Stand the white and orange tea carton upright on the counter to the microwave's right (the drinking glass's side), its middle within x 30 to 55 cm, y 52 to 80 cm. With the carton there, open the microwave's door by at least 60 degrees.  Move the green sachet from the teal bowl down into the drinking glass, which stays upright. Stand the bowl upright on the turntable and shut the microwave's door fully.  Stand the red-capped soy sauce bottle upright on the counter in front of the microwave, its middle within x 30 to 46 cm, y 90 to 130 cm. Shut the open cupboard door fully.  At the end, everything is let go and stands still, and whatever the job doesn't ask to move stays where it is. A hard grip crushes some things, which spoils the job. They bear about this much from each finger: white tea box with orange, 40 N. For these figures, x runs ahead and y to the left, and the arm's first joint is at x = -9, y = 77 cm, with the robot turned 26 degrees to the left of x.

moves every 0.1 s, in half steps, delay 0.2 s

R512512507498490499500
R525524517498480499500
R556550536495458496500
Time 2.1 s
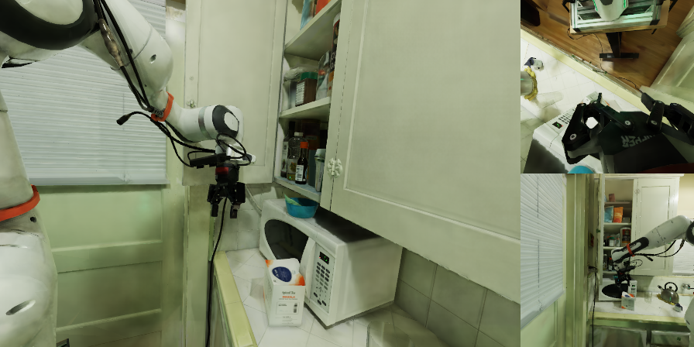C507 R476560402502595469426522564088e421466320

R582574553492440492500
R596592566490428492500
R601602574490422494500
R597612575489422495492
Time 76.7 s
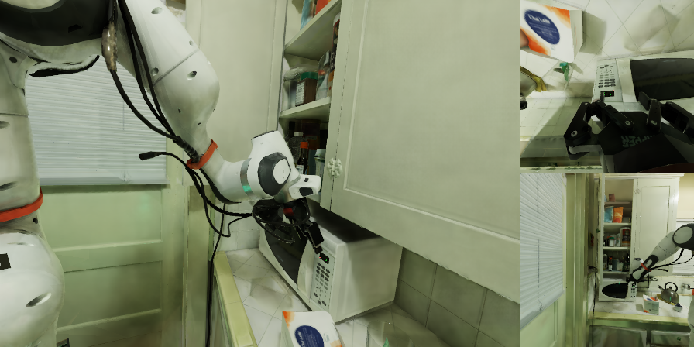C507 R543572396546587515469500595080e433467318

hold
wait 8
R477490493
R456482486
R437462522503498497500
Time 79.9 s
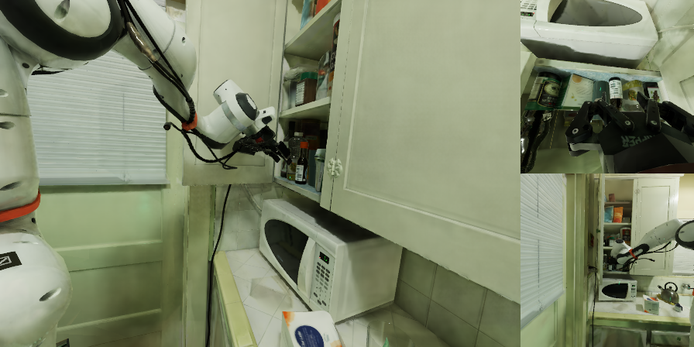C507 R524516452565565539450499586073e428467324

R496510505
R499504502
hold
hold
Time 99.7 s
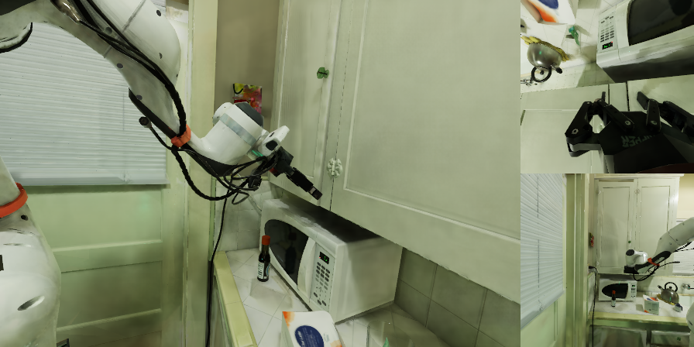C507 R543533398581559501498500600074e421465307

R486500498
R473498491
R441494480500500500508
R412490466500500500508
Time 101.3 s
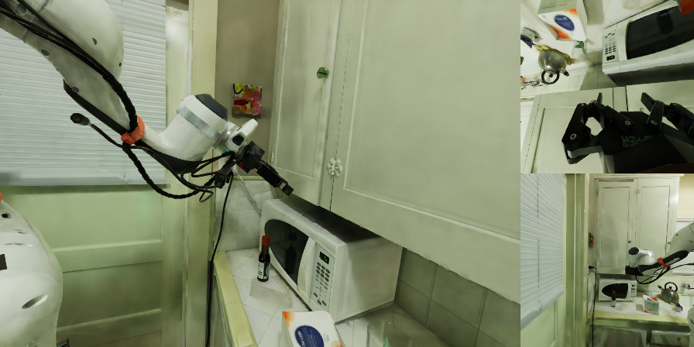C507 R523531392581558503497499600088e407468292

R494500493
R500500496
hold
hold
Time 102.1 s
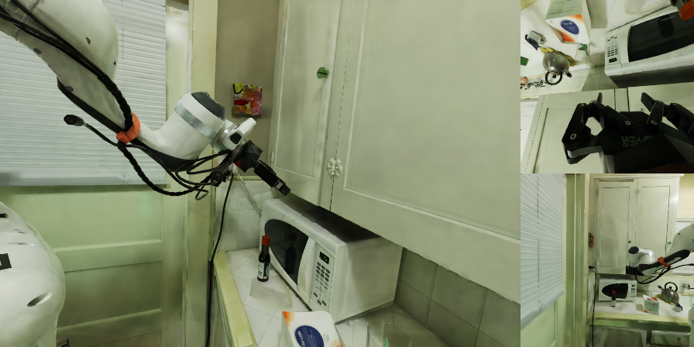C507 R522531390580559502497501600088e407468291

hold
hold
hold
hold
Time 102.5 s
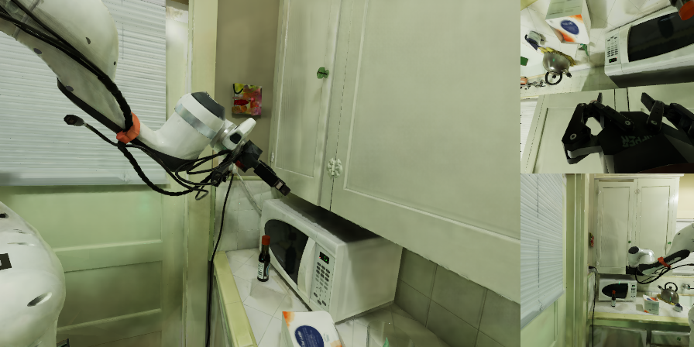C507 R522531390580559502497501600088e407468291

hold
hold
hold
hold
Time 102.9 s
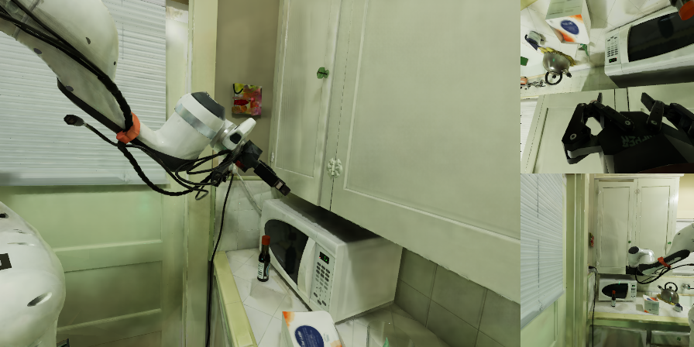C507 R522531390580559502497501600088e407468291

hold
hold
hold
hold
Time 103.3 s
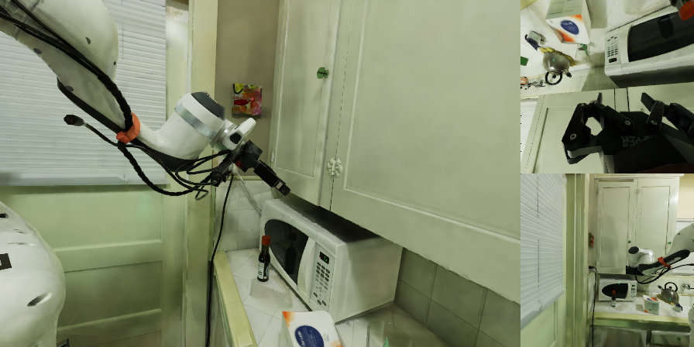C507 R522531390580559502497501600088e407468291

done
